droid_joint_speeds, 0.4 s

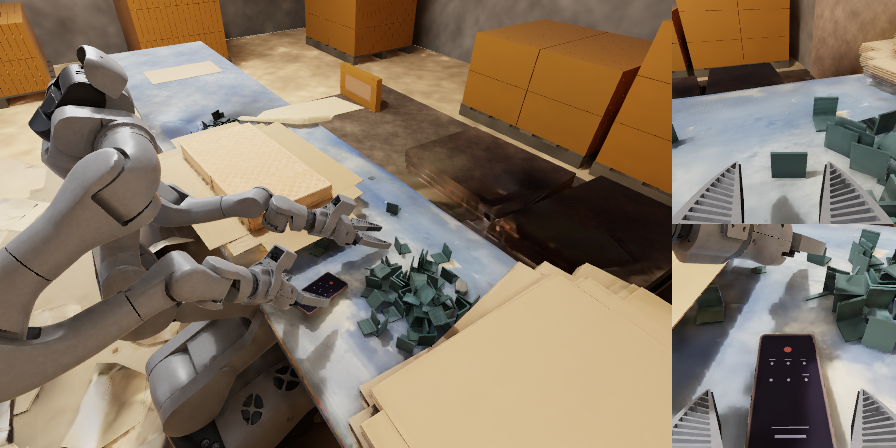R joints -140 -16 23 -164 18 -49 12, 282 -226 67, 67 22 -71, 31 -95 0, 119. L joints 70 -8 42 -100 -7 40 29, 577 -163 66, 85 -27 -45, -31 -95 0, 71. Camera -17 -832 839, 42 65 -63, 84 -54 0

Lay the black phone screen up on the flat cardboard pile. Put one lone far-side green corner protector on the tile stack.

[0.00, 0.00, 0.00, 0.00, 0.01, 0.00, -0.01, 0.01, -0.02, 0.01, 0.02, 0.04, -0.04, -0.03, 0.03, 0.41]
